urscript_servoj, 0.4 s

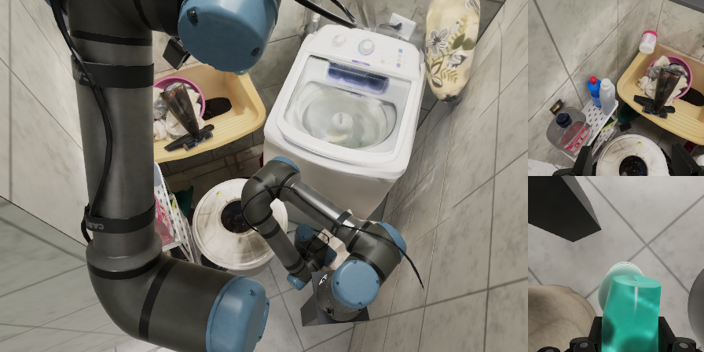R joints -49 -190 -125 37 96 -116, 224 -160 350, -18 1 -98, 38 92 -6, 46. L joints -109 -85 -41 -132 124 -69, 324 125 1521, 37 48 -79, 80 -60 1, 68. Camera -132 25 1874, 49 -3 -87, -7 -100 -1
servoj([-0.8470, -3.3127, -2.1822, 0.6460, 1.6687, -2.0316]) # right
rq_move(121) # right
servoj([-1.9046, -1.4823, -0.7219, -2.3058, 2.1666, -1.2090]) # left
rq_move(56) # left

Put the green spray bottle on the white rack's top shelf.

servoj([-0.8644, -3.2351, -2.2530, 0.6175, 1.6851, -2.0273]) # right
rq_move(234) # right
rq_move(58) # left
